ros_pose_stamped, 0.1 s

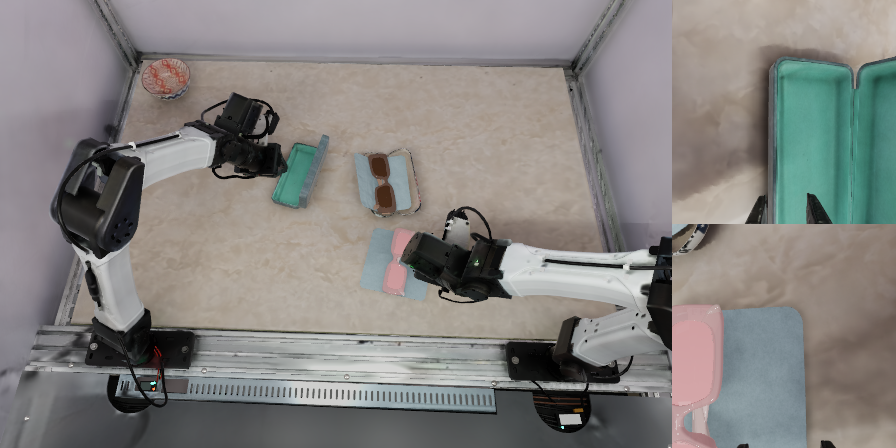R 178 -164 59, 46 9 -88, -21 -96 -21, 29. L 398 164 48, 30 -42 -86, -23 -90 36, 20. Camera -149 7 932, 42 3 -91, 3 -100 -1
right_pose: {position: {x: 0.1775, y: -0.1639, z: 0.0590}, orientation: {x: -0.961, y: 0.128, z: -0.231, w: 0.077}}
right_gripper: {position: 0.0294}
left_pose: {position: {x: 0.3981, y: 0.1645, z: 0.0476}, orientation: {x: 0.960, y: -0.085, z: 0.173, w: 0.203}}
left_gripper: {position: 0.0201}

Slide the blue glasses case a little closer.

right_pose: {position: {x: 0.1775, y: -0.1639, z: 0.0591}, orientation: {x: -0.961, y: 0.128, z: -0.232, w: 0.077}}
right_gripper: {position: 0.0305}
left_pose: {position: {x: 0.4003, y: 0.1634, z: 0.0307}, orientation: {x: 0.960, y: -0.085, z: 0.173, w: 0.203}}
left_gripper: {position: 0.0199}
